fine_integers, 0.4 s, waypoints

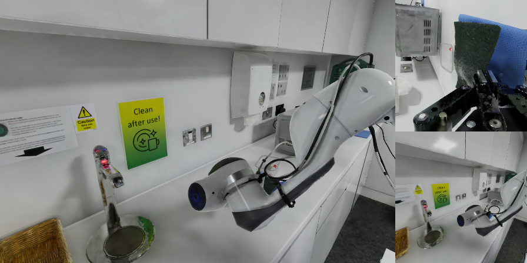R 534 88 110, 17 -91 -38, -16 36 -92, 7. Camera 139 650 552, 75 -58 -31, -61 -79 -1
53441,8778,10991,-3466,25464,-17112,671

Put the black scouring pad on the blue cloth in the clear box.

52167,9150,9127,-3001,25690,-16728,43
